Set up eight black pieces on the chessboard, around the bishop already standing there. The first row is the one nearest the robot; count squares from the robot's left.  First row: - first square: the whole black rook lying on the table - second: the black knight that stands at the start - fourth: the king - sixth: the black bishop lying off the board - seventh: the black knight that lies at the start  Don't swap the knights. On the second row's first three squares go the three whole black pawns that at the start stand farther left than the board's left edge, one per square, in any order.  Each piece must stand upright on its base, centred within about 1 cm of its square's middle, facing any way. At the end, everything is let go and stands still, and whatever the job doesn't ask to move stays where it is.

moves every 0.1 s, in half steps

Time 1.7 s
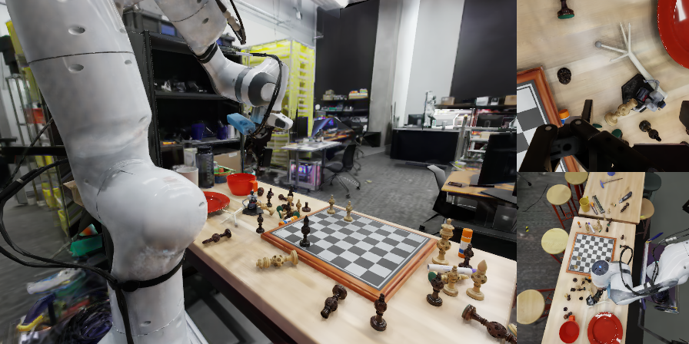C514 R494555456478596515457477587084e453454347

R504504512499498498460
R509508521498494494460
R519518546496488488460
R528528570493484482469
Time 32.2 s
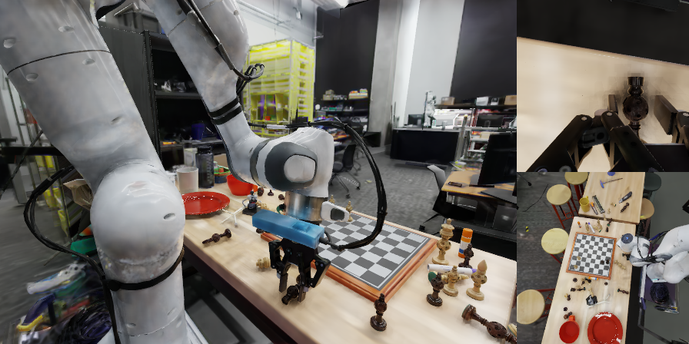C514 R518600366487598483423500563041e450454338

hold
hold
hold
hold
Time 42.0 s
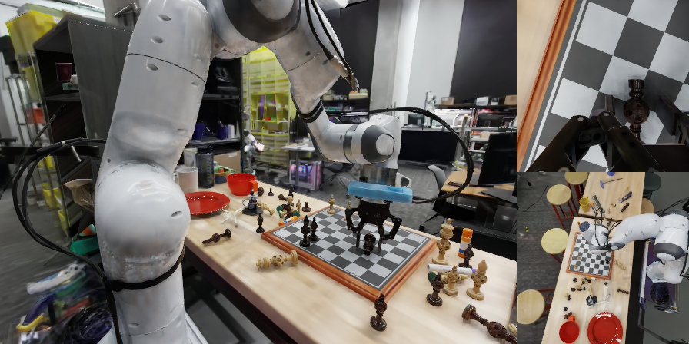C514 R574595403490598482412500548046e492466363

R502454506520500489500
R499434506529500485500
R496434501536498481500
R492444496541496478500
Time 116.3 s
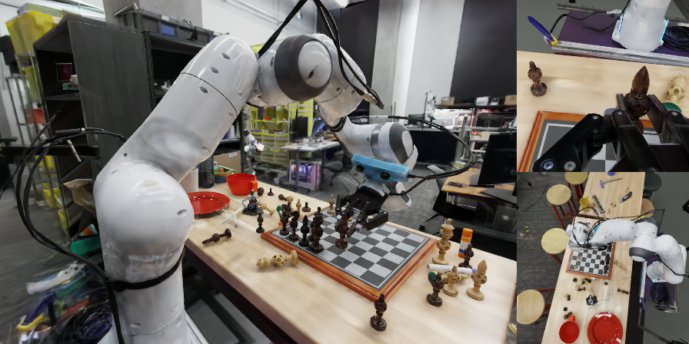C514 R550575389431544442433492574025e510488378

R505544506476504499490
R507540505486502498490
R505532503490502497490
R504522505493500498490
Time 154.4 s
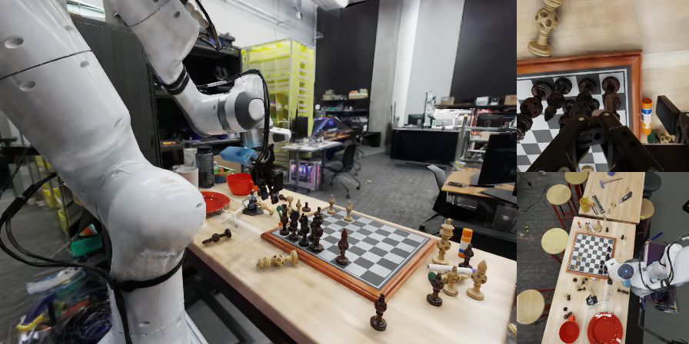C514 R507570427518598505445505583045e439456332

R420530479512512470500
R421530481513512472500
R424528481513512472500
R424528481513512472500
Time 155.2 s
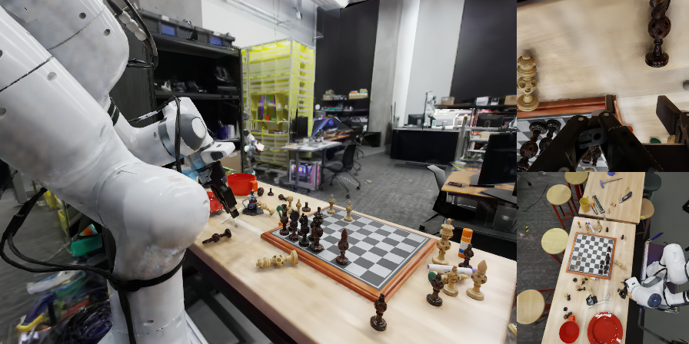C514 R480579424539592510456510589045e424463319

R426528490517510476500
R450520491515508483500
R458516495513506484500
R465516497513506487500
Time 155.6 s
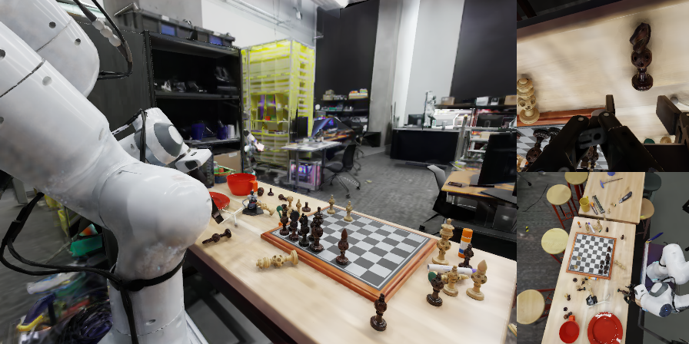C514 R471582423547588512459509591045e420467315

R465516497511506488500
R466516496510506490500
R472514497508504491500
R476510499507504492500
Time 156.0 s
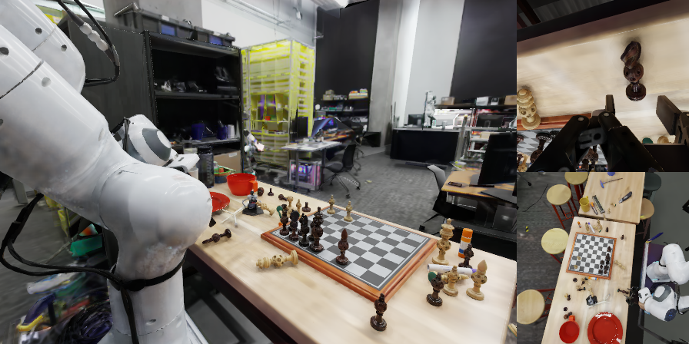C514 R466584423551585514462507592045e417469314

R483508498506502495500
R484506500506502495500
R482506499506502495500
R480506501505502493500
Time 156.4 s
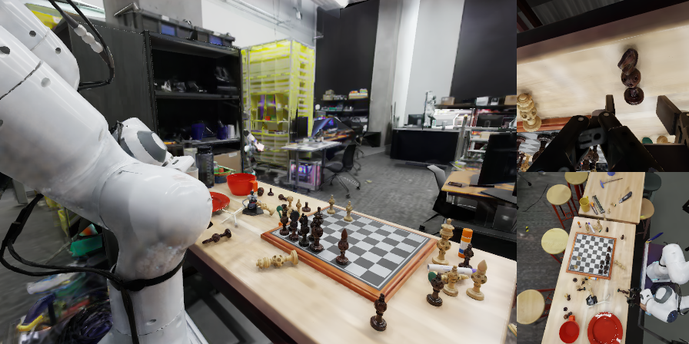C514 R463585422553584515463506593045e416469313

R479506499505502493500
R483504501503502495500
R488502502
R493502501
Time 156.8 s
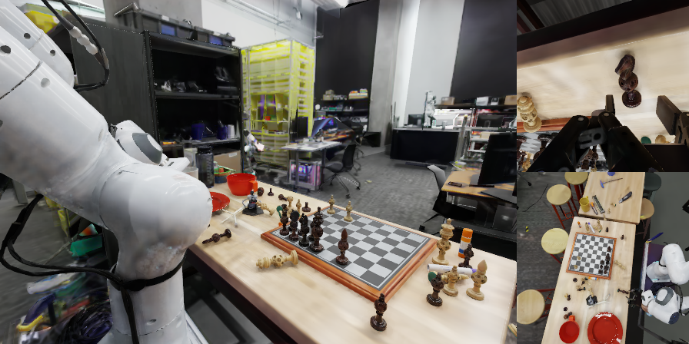C514 R462586422554583516464506593045e416470312

R496502501
R496502501
R496502501
R496500501
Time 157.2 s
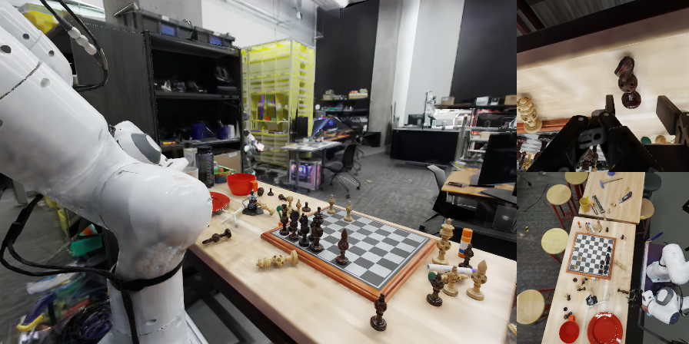C514 R461586422555582516464506593045e415470312

hold
hold
hold
hold
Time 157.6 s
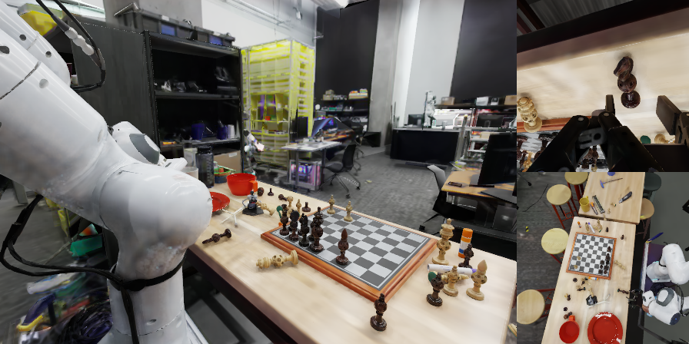C514 R461586422555582516464506593045e414471312

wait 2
R515520506
R526536507
R526538510
R523544510
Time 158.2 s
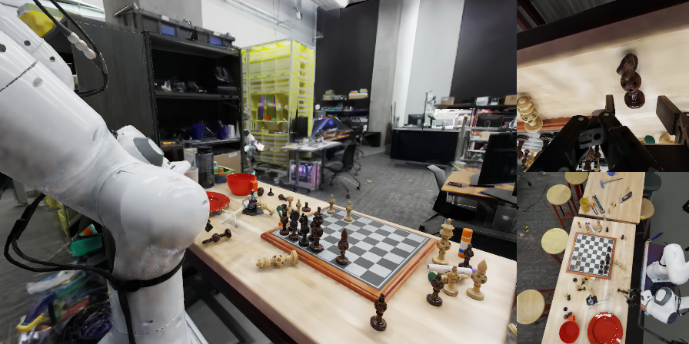C514 R464588423557581515466506594045e412471316

R519544508
R516544508501496504500
R513540507502494503500
R507534505502494503500
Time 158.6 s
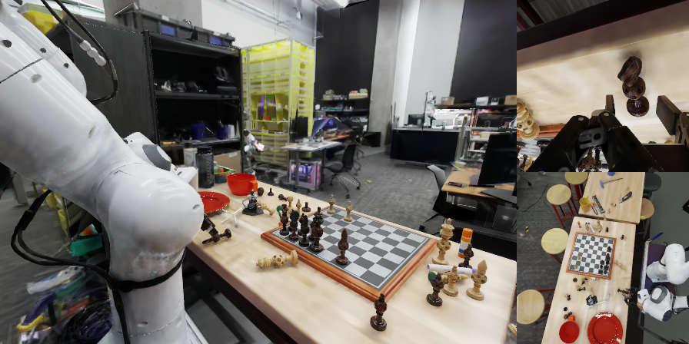C514 R467593424556581515466506594045e410470324

R505530503500494503500
R504526505500494503500
R504526505501494504500
R502524506502496503500
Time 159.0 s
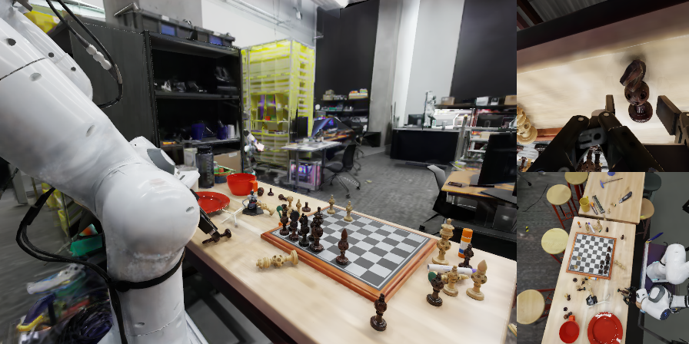C514 R469595424557581515466506594045e409470328

R501522504502496503500
R498520504502494503500
R495516504501494504500
R494514502501494504500
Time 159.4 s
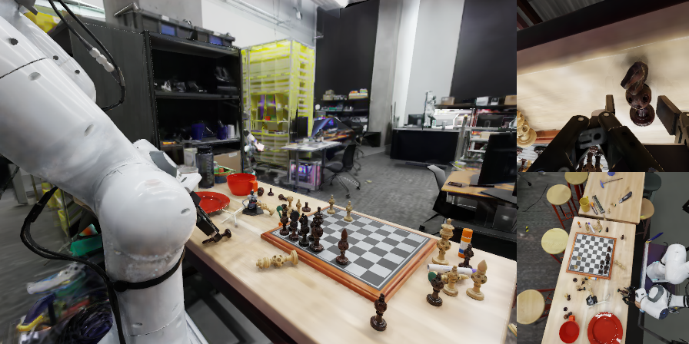C514 R470597424557581515466506594045e408470330

R492512503501494504500
R492512503501494504500
R492510503502494503500
R492510503502494503500
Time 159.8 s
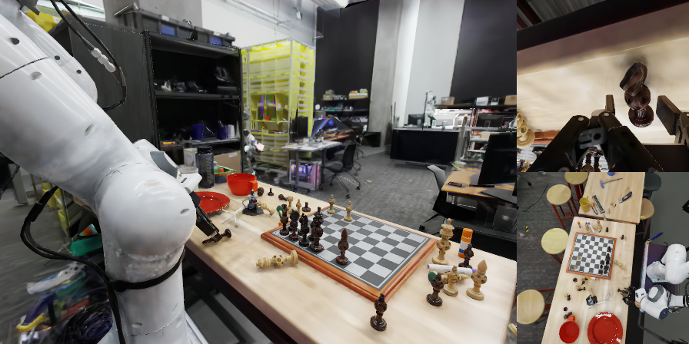C514 R470597425556581516465506594045e408469331

R494510502
R496508498
R499504498
hold
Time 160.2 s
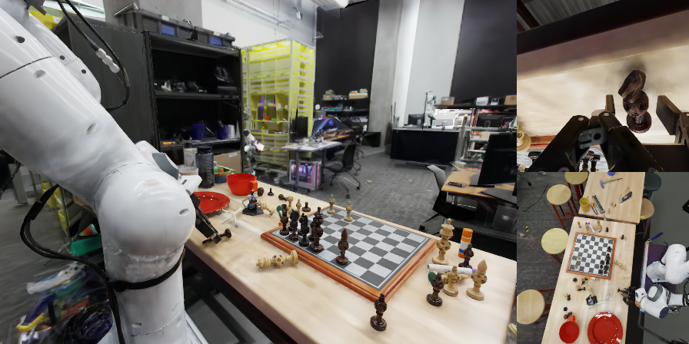C514 R469598425555582517464505593045e409468332

hold
hold
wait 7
R503498500500500500460
R503498500500500500460
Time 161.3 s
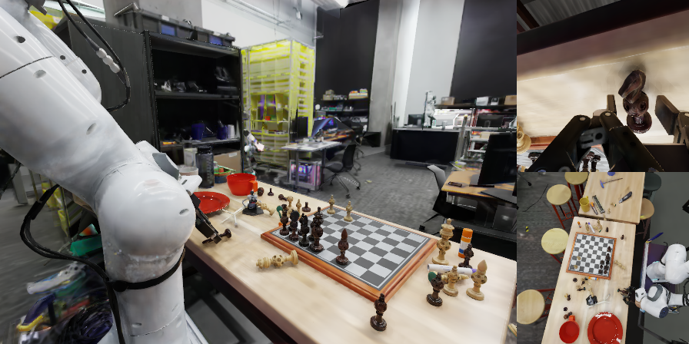C514 R469598425555582517464505593038e409468332

R500498500499500498460
R500498500499500498467
R500500500499500498474
R500500500499500498474
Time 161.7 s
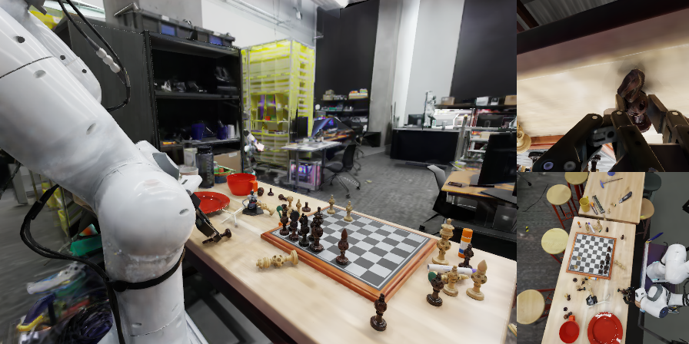C514 R469598425555582517464505593026e409468332

R500500500499500498474
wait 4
R500478500
R500454500
R498418501
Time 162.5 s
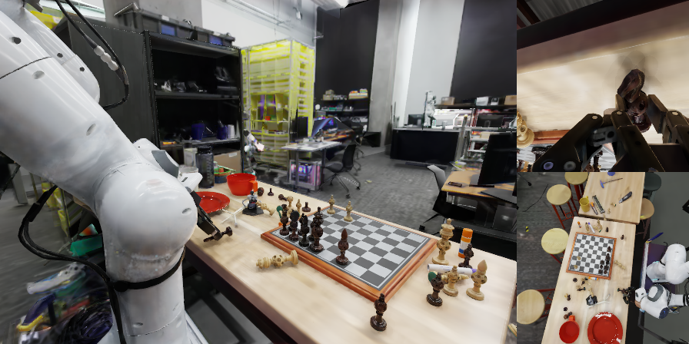C514 R470596425556581516465506594026e410469331

R493394501
R490402500
R488418497
R492450493
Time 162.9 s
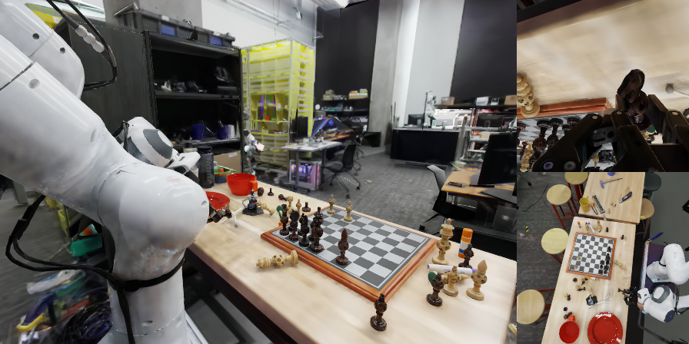C514 R470581426557580517465506594026e413470315

R495476491
R495494491498498507490
R495502491498498507490
R495506491496498508490
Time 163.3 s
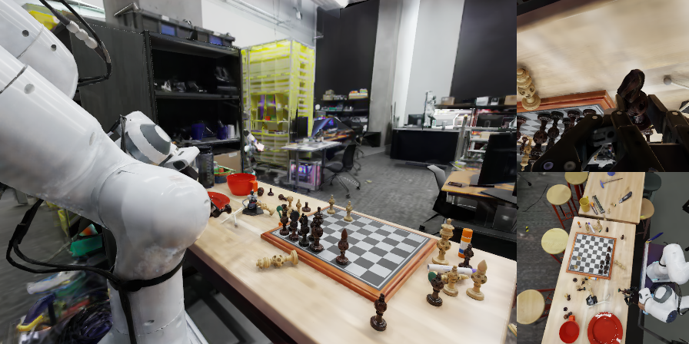C514 R470578426557580517465505593026e413472312

R495506491498498507490
R497506492
R498504494
R499502498
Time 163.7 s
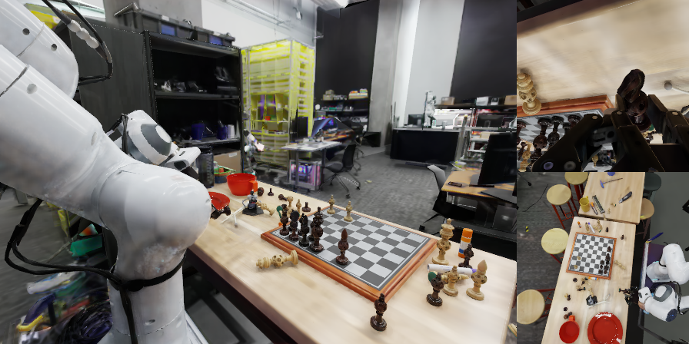C514 R469579425555582517464505593026e414471311

hold
hold
hold
R509484498
R516470495
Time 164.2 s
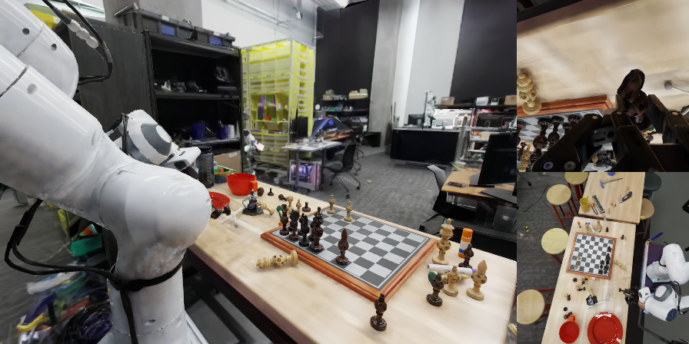C514 R470579424554582517464505593026e415472310

R536434484
R553404476
R571384467
R581374461
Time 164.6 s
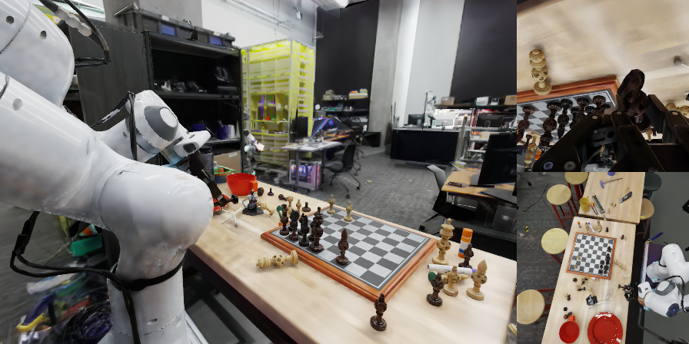C514 R475569422553583516464505593026e416475303

R588398456503502498490
R592422455503504500490
R575454463
R581474461503508510490
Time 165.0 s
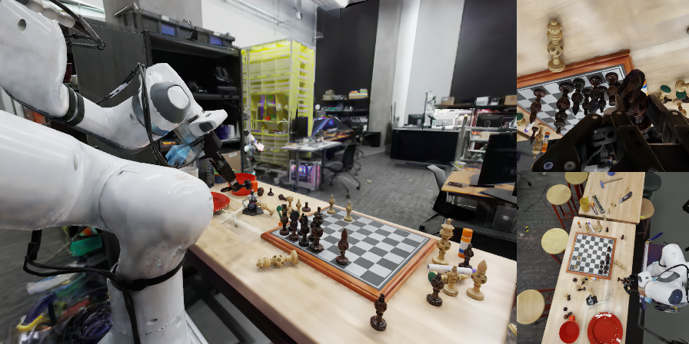C514 R485556417549585518464501593026e415483293

R590482459503512520490
R577488465502512519490
R583488462501514524490
R584490461502518532490
